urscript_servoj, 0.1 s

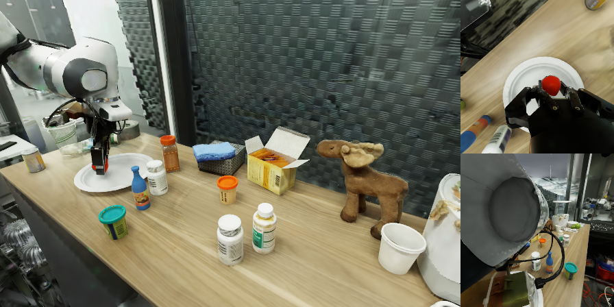R joints 22 35 12 -105 5 133 60, 506 368 28, -18 12 -98, 53 85 1, 44. Camera 317 -328 373, 65 62 -45, 68 -73 -2
servoj([0.3816, 0.6101, 0.2033, -1.8304, 0.0941, 2.3275, 1.0465])
rq_move(122)

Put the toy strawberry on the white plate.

servoj([0.3856, 0.6273, 0.2022, -1.8078, 0.0840, 2.3175, 1.0580])
rq_move(244)
